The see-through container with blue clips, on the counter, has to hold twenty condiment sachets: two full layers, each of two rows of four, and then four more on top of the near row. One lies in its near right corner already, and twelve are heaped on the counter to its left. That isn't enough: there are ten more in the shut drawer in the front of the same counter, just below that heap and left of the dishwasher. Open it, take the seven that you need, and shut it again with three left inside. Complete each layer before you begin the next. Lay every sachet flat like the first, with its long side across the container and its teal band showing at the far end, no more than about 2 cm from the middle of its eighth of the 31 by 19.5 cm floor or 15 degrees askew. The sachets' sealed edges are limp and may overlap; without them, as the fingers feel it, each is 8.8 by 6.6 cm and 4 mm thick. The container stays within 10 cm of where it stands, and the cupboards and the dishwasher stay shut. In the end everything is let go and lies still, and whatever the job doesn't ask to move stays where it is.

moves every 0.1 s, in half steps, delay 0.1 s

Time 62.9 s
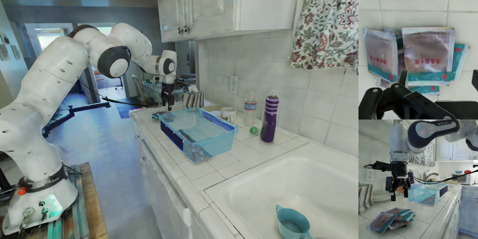C523 R472592516485599502545509411088e432498409

R503506508
R502500503
hold
hold
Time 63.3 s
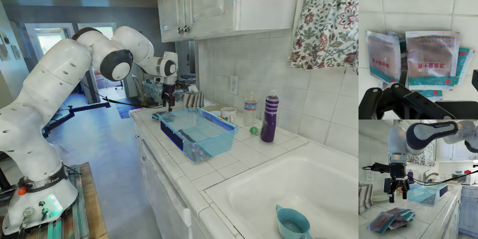C523 R473593518484599503545510412088e433500410

hold
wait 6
R496514501
R492526503499500496500
R491528504
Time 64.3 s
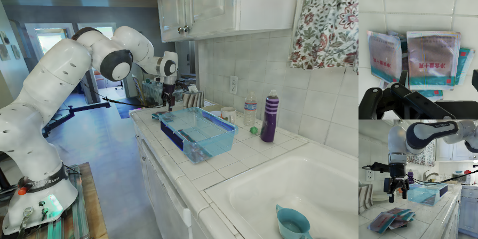C523 R473593518484599503546510412088e433501410

R492536506
R495538506
R497538507
R498536508502506499500
